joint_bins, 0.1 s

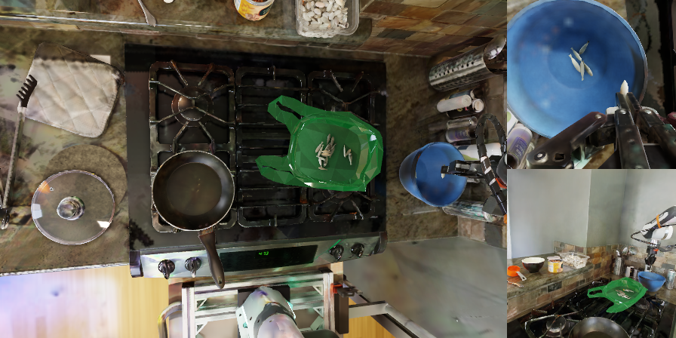R joints -37 16 -10 -103 4 119 -38, 439 -454 174, 1 0 -100, 21 98 0, 5. Camera 452 209 770, -1 -21 -98, 0 -98 21

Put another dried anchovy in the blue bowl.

126 134 128 131 128 131 125 1
